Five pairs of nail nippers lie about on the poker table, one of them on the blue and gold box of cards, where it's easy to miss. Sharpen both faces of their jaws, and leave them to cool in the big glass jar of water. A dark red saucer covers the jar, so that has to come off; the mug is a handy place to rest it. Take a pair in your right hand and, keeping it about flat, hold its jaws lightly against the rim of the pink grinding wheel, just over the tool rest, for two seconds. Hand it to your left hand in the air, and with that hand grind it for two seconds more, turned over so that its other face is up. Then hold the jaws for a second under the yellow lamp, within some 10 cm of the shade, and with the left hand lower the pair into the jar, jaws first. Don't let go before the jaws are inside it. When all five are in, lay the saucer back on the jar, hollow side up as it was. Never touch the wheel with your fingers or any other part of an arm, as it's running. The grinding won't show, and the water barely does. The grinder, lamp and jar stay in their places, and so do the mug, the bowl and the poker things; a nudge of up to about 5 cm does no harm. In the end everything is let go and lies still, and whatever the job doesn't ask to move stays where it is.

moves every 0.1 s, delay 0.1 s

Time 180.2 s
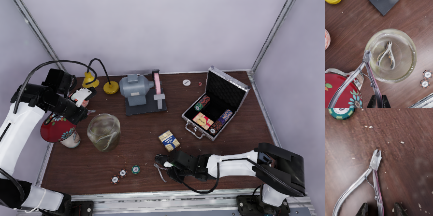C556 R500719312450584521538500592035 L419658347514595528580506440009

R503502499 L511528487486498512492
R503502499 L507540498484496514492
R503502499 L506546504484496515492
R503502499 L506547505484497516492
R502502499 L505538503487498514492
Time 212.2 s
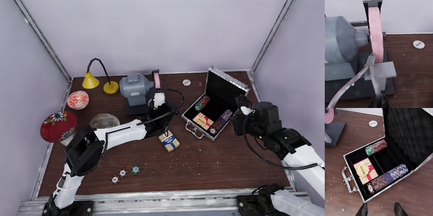C556 R569669351478566572596499529035 L491686384496542591600503503008

L505499500
L505499500
L505499500
L505499500
L505499500
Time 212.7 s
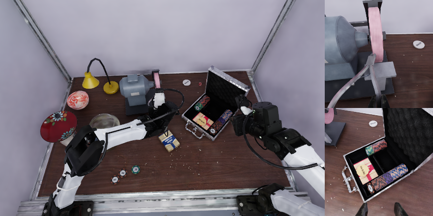C556 R569669351478566572596499529035 L491686384496542591600503503008

L505499500
L505499500
L505499500
L505499500
L505499500
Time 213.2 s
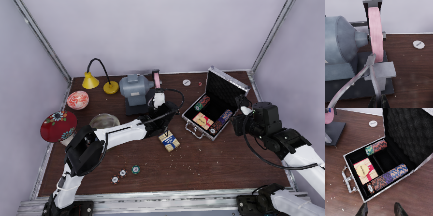C556 R569669351478566572596499529035 L491686384496542591600503503008

L505499500
L505499500
L505499500
L505499500
L504500500
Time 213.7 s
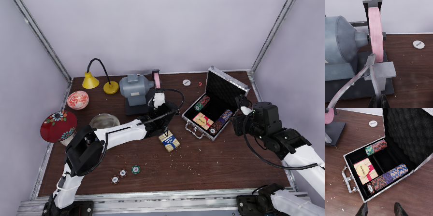C556 R569669351478566572596499529035 L491686384496542591600503503008

L504497495
L503495490499502499493
L494485479495504500493
L484476467492506502493
L462469458486509504493
L439463454482510506493
L418465457481508509493
L404473463480507511493
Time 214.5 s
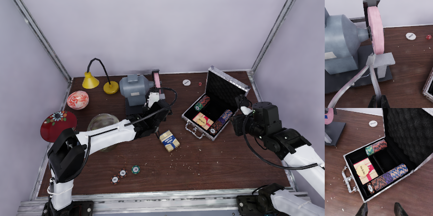C556 R569669351478566572596499529035 L485678376508551585600499491008

L398490465478507514493
L399504462476509517493
L403511460476511517493
L405511460476511516493
L413512466481508514493
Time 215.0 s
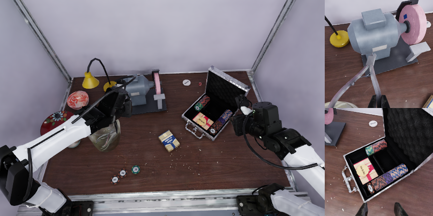C556 R569669351478566572596499529035 L451667370512566574599500484008

L422513471485506512493
L443518475489503510493
L460521478490502509493
L478519480492501508493
L486516480493501507493
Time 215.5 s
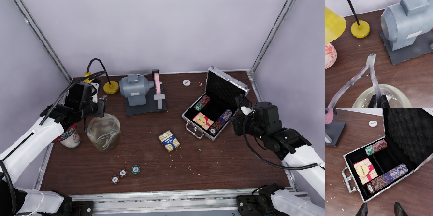C556 R569669351478566572596499529035 L429666368511573568598503481008

L488514480494500506493
L487514480494499506493
L486514480494498506493
L486512481494497506493
L487510483495497506493
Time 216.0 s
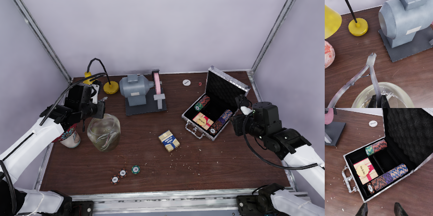C556 R569669351478566572596499529035 L429668366512574566597503478008

L490506488496498505493
L493505493498498504493
L496504497498499503493
L499503499
hold
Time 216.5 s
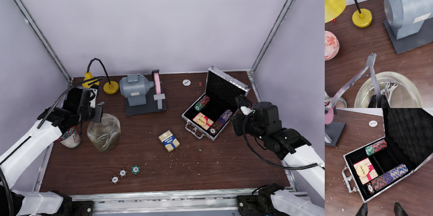C556 R569669351478566572596499529035 L425670362507577563598507480008

L502500501
L502499502
L502499502
L502499502
L502499502
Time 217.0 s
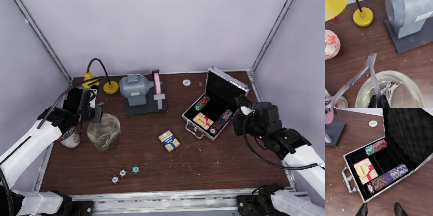C556 R569669351478566572596499529035 L425670362507578563598507480008

L501499502
L501499502
L502499502
L502499502
L502499502
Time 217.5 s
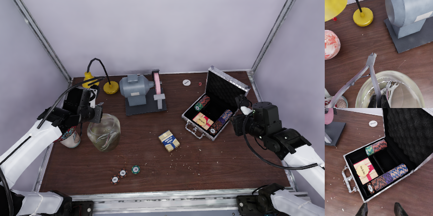C556 R569669351478566572596499529035 L425670362507578563598508480008

L501499502
L502499502
L501498502
L501497501
L501497501
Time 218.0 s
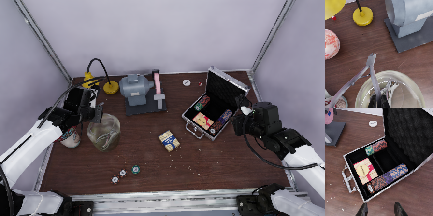C556 R569669351478566572596499529035 L425670362507578562598508480008

L502498501
hold
hold
hold
hold
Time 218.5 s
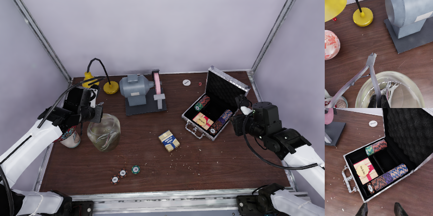C556 R569669351478566572596499529035 L425670363507578563598508480008

hold
hold
hold
hold
hold
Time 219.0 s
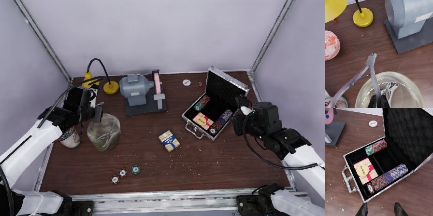C556 R569669351478566572596499529035 L425670363507577563598508480008

hold
hold
hold
hold
hold
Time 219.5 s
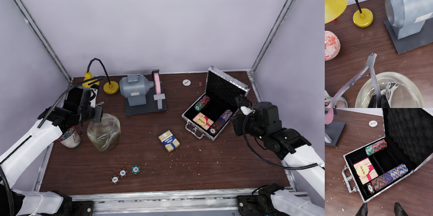C556 R569669351478566572596499529035 L425670363507577563598507480008

hold
hold
hold
hold
hold
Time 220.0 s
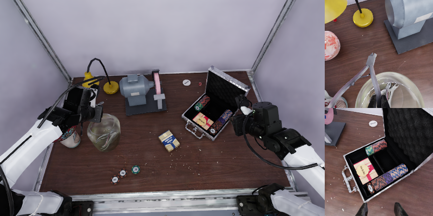C556 R569669351478566572596499529035 L425670363507577563598507480008

hold
hold
hold
hold
hold
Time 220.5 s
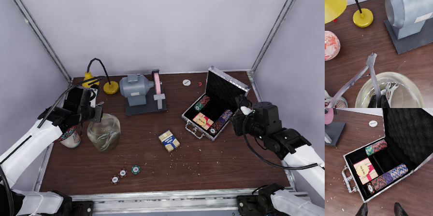C556 R569669351478566572596499529035 L425670363507577563598507480008

hold
hold
hold
hold
hold
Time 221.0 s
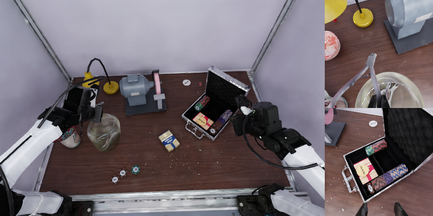C556 R569669351478566572596499529035 L425670363507577563598507480008

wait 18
L497500504501501500493
L494500508501502499493
L485501519501503499493
L475503530
L468504538
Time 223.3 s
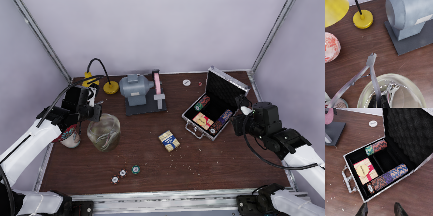C556 R569669351478566572596499529035 L423670365508577563598507480008

L467502541
L474499535502503500493
L479497528503503500493
L489496517502503500493
L495496510502502499493
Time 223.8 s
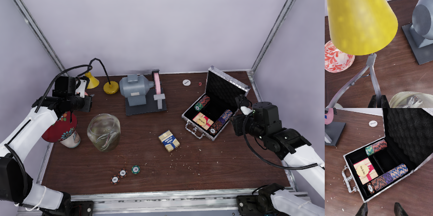C556 R569669351478566572596499529035 L410673377506578562598507482008

L499495506
L500496504
L499496504
L499496504
L499497504
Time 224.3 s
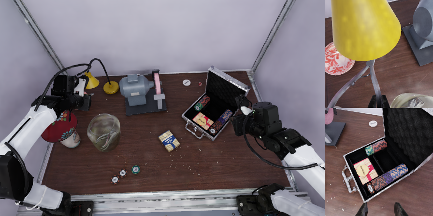C556 R569669351478566572596499529035 L410672378507578563598507480008

L499498503
hold
hold
L500501499
L500501498499501501493
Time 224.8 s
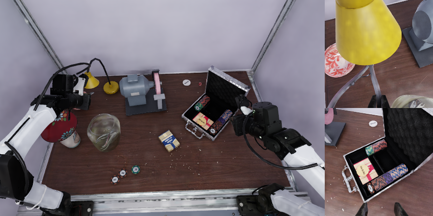C556 R569669351478566572596499529035 L409672379508577563598506480008

L499502492497503502493
L498503487495505503493
L496500468489511507493
L494497451483516510493
L496489429478522513493
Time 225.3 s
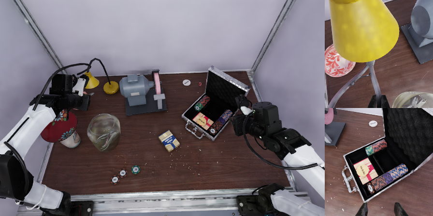C556 R569669351478566572596499529035 L409672377509579560596509474008

L497481413475526515493
L504474405473528517493
L511473403472529518493
L524478417474527516493
L531484430477523516493
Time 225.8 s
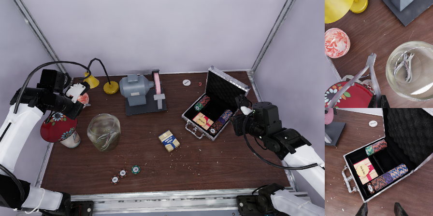C556 R569669351478566572596499529035 L411661356510591541583515446008

L527501453482514513493
L522518473486506512493
L512539486486500513493
L507547494487497514493
L505553497487496514493
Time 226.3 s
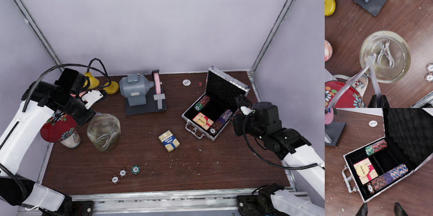C556 R569669351478566572596499529035 L425660347507596527569515429008

L507553500488497514493
L505545499490497512493
L503537496492498511493
L499525492494498509493
L496516489495498508493
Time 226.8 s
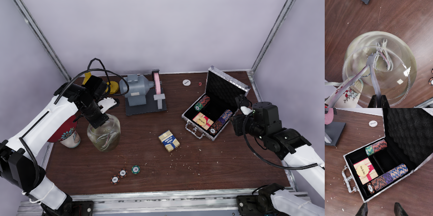C556 R569669351478566572596499529035 L429675350497599516568514428008

L495511488495498507493
L493510487495498506493
L493510487495498506493
L494509487495499506493
L493509487495499506493
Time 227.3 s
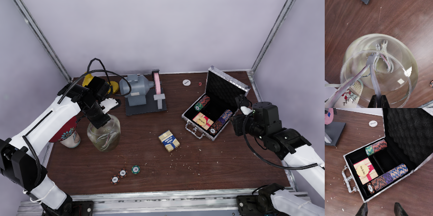C556 R569669351478566572596499529035 L430677350496599517568515428008

L494508487495499505493
L494506489495499504493
L495503491496499503493
L497501495498499502493
L498501497
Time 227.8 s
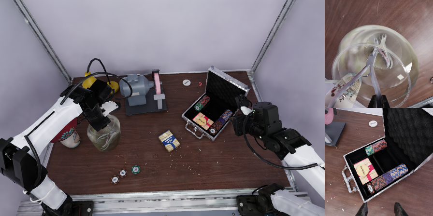C556 R569669351478566572596499529035 L428679348492599513568515428008

hold
hold
hold
hold
hold
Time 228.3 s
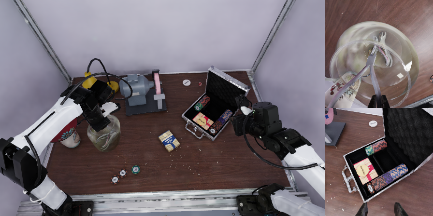C556 R569669351478566572596499529035 L428679347491599512568515428008

hold
L500499500500501500517
L500499500500501500517
L500499500500501500515
hold
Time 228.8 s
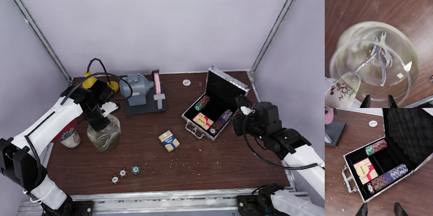C556 R569669351478566572596499529035 L428679347491599512568515428023

hold
hold
hold
hold
L501499500500500500500
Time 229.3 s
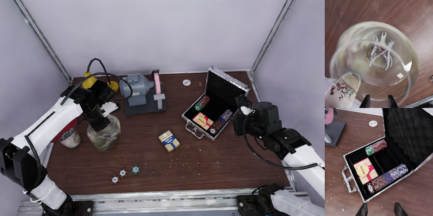C556 R569669351478566572596499529035 L428679347491599512568515428023

L501500500
L500495500502494498500
L500491500503489497500
L499478501508477494500
L498465501512466491500
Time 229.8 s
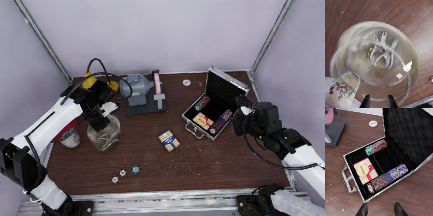C556 R569669351478566572596499529035 L428679347491599512571515431023

L497448502518456487500
L495436502523450484500
L491431502524448481500
L488432501524447478500
L478441502524447476500
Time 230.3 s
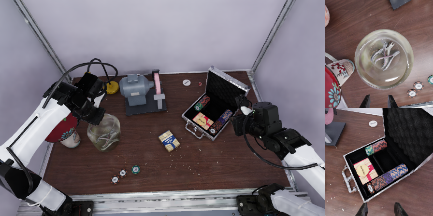C556 R569669351478566572596499529035 L427662348495596528596513474023

L469449501525447475500
L459469497525448472506
L453485496527448470506
L454504492527449469507
L460510495529450468500
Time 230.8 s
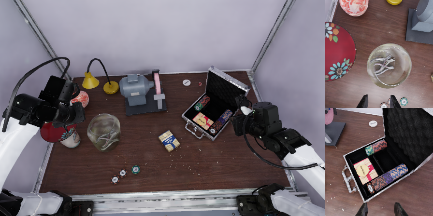C556 R569669351478566572596499529035 L414652342496588548594487531029

L465513496530452467500
L466515497531453466500
L468515496532454465500
L469516495533454464500
L470516494533457463500
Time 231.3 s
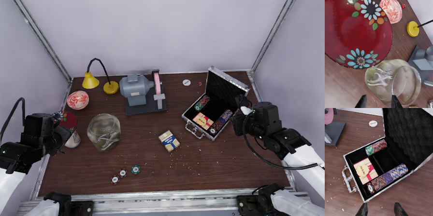C556 R569669351478566572596499529035 L400665331491574566555448565031

L469517493534459462500
L470516495532464466500
L474515497530469469500
L484507504523479477500
L490501509518486484500
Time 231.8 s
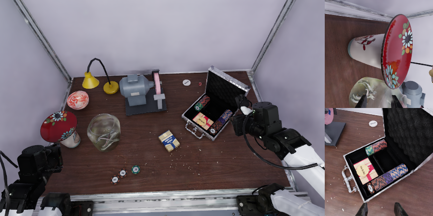C556 R569669351478566572596499529035 L388679323479557580501419558031

L497493512513493490500
L500489512511496494500
L500487510510497496500
L500487509509498497500
L499489508508498497500
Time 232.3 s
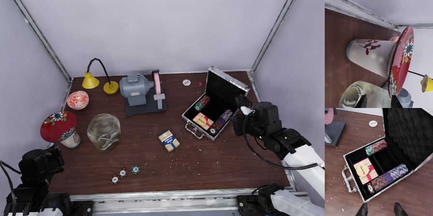C556 R569669351478566572596499529035 L386681324477553582489415552031

L499489508508499498500
L500490507507499498500
L500492505505500499500
L500494503503500499500
L500498501
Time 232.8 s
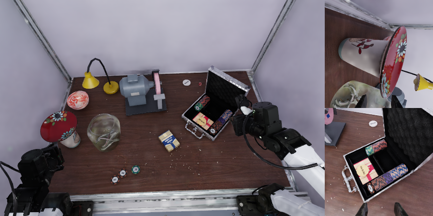C556 R569669351478566572596499529035 L386679326477548584487412546031

hold
hold
hold
hold
hold
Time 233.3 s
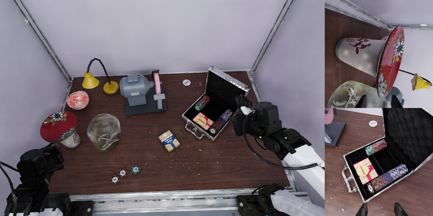C556 R569669351478566572596499529035 L386678326477547585487412545031

hold
hold
hold
hold
hold
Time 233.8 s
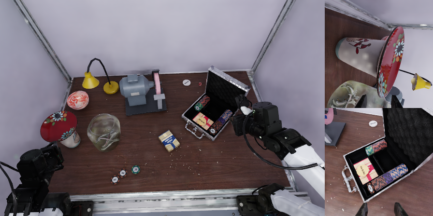C556 R569669351478566572596499529035 L386678326477547585487412545031

hold
hold
hold
hold
hold
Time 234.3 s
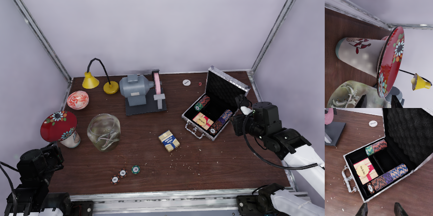C556 R569669351478566572596499529035 L386678326477547585487412545031

hold
hold
hold
hold
hold
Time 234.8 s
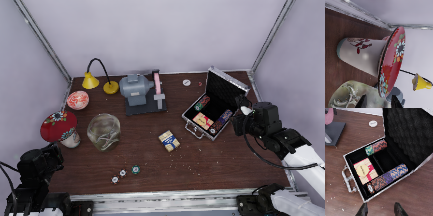C556 R569669351478566572596499529035 L386678326477548585487412546031

hold
hold
hold
hold
hold
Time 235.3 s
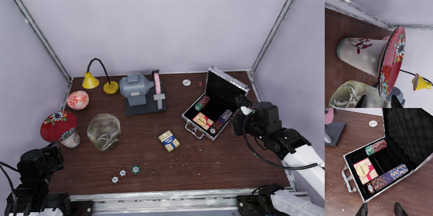C556 R569669351478566572596499529035 L386678326477548585487412546031

hold
hold
hold
hold
hold
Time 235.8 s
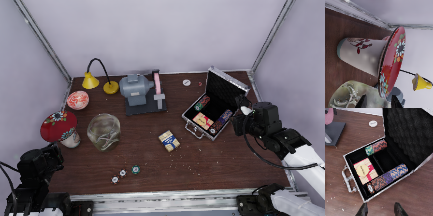C556 R569669351478566572596499529035 L386678326477548585487412546031

hold
hold
hold
L500499504502500500500
L500498508
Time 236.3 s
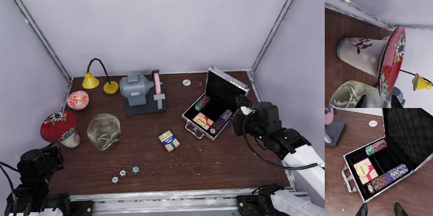C556 R569669351478566572596499529035 L386678326477548585487412546031

L499501515503501501500
L498501523505501501500
L496506527503501501500
L496506527503501501500
L497502522503501501500
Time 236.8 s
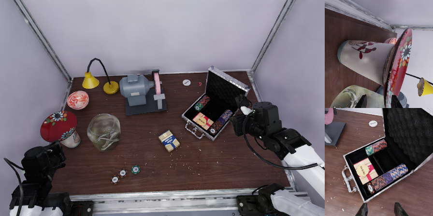C556 R569669351478566572596499529035 L384683330476550583487413548031

L499499517504501501500
L500494512504501500500
L500493509504500500500
L500493507504500500500
L500493506503500500500
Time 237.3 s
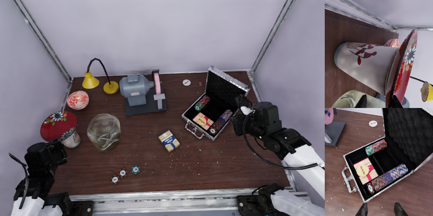C556 R569669351478566572596499529035 L384685333476550583487413548031

L501494505503501500500
L501495505
L501495504
L500497503
L500498502
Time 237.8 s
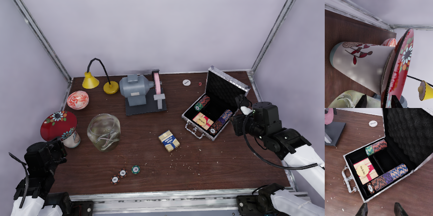C556 R569669351478566572596499529035 L384684334476548584487412547031

hold
hold
hold
hold
L500500499500499500468
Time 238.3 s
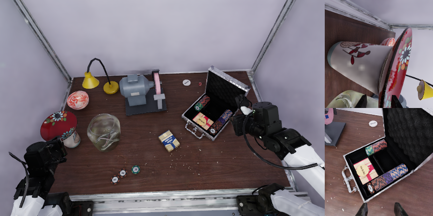C556 R569669351478566572596499529035 L384684335477548585488412546031

L500500499500499500468
L500500499500499500482
hold
hold
hold
